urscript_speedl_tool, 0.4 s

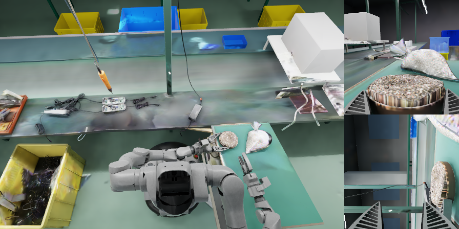R 442 1142 391, -20 0 98, 0 100 0, 61. L 373 1250 548, 95 6 31, 31 0 -95, 114. Camera 1275, 0 85 53, 100 0 0

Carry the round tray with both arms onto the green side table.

speedl(in_tool([0.003, -0.002, -0.001, 0.01, 0.01, -0.01]), a=5) # right
rq_move(122) # right
speedl(in_tool([-0.006, -0.001, 0.001, 0.00, 0.00, 0.00]), a=5) # left
rq_move(99) # left
